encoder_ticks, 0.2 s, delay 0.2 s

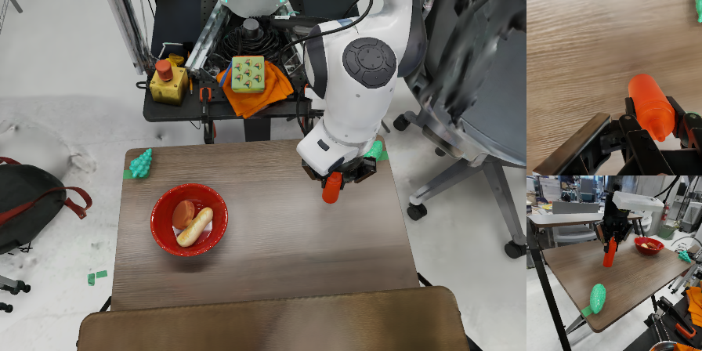R joints 20 28 -5 -119 6 148 17, 572 162 101, 2 3 -100, 11 99 3, 33. Camera 915 12 816, -45 1 -89, 1 100 1
2278,2364,1995,697,2116,3729,2247,33

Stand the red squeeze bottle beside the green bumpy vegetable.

2337,2460,1992,813,2097,3693,2329,0
